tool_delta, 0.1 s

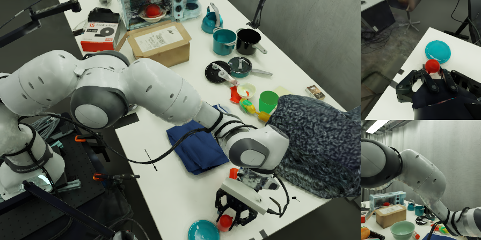R 144 905 249, -38 77 -51, -82 -2 58, 41. Camera 929, 0 81 58, 100 0 0

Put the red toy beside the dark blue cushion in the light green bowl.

R503500500502501502460
